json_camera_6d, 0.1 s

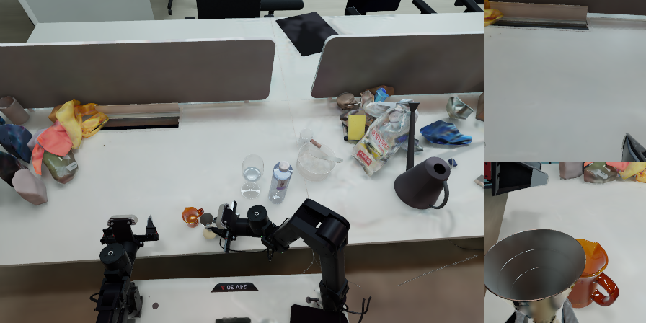R -111 211 945, -97 -2 24, 15 -83 54, 20. L -343 185 915, -6 -66 75, 100 -4 3, 88. Camera 983, 1 -55 -84
{"right": {"position": [-0.111, 0.211, 0.945], "rotation": [-0.190, -0.556, -0.809, 0.146, -0.831, 0.536], "gripper": 0.020}, "left": {"position": [-0.343, 0.185, 0.915], "rotation": [-0.010, -0.746, -0.666, 0.998, -0.045, 0.035], "gripper": 0.088}}

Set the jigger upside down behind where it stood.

{"right": {"position": [-0.110, 0.211, 0.946], "rotation": [-0.190, -0.557, -0.809, 0.149, -0.831, 0.537], "gripper": 0.005}, "left": {"position": [-0.343, 0.185, 0.915], "rotation": [-0.010, -0.746, -0.666, 0.998, -0.045, 0.035], "gripper": 0.088}}
